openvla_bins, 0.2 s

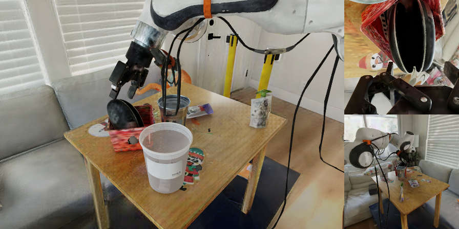R -152 -49 658, -44 87 23, -33 8 -94, 88. Camera 435, 0 -85 -52

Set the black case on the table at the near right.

126 132 129 128 128 128 255
